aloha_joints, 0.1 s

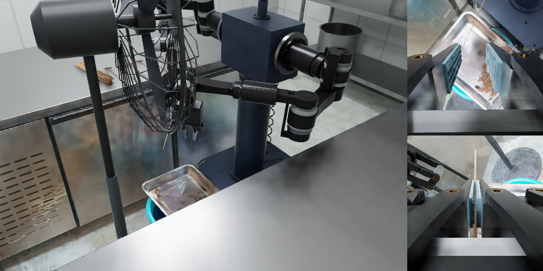R joints -9 29 -120 82 33 50, 417 -30 742, 40 68 -61, 31 -73 -61, 1. L joints -3 72 -66 68 -86 -90, 395 65 696, -18 -31 -93, -69 71 -10, 28. Camera 1024 1099 1522, -46 -69 -56, -83 56 0
[-0.045, 1.250, -1.159, 1.190, -1.493, -1.577, 0.33, -0.161, 0.503, -2.099, 1.431, 0.572, 0.880, 0.02]

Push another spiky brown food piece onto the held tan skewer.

[-0.013, 1.328, -1.034, 1.171, -1.566, -1.499, 0.34, -0.161, 0.503, -2.099, 1.431, 0.572, 0.880, 0.00]
